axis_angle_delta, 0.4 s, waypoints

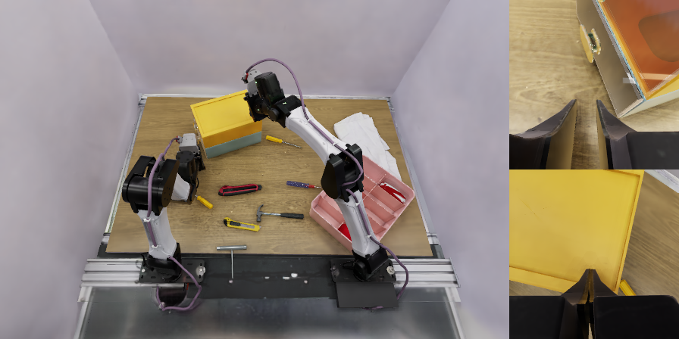R 528 52 175, 65 46 -61, 58 -82 0, 0. L 434 267 37, 96 2 -30, 4 -100 6, 18. Camera -156 50 961, 49 -1 -87, 0 -100 1

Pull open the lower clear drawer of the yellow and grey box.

right position: 0.3 0.0 1.3; rotation: 0.50 -0.70 -0.51 2.1
left position: 1.2 -0.3 1.5; rotation: -0.27 -0.94 0.18 3.3; gripper: 1.7
